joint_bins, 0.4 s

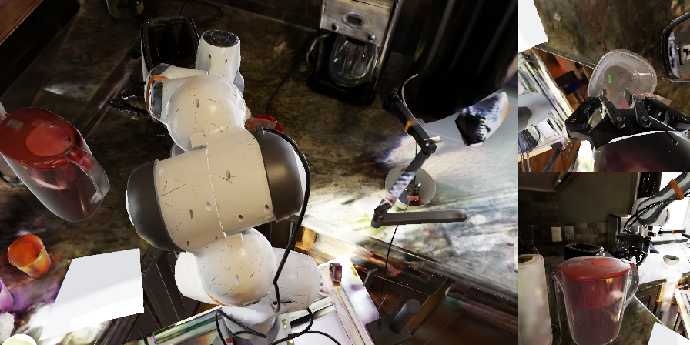R joints -29 -19 18 -151 19 130 91, 395 -48 111, 0 17 -99, 90 -44 -8, 46. Camera -324 109 1145, 50 -20 -84, -37 -93 0

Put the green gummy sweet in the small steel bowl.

132 154 131 122 133 159 122 132
